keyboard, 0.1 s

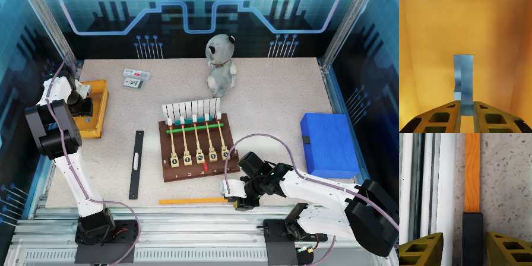R 125 931 276, -44 90 -4, -5 2 100, 35. L -445 905 604, -1 99 15, 100 0 2, 9. Camera 956, 0 87 50, 100 0 0

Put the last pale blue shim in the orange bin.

R> f2 x1 L> x9
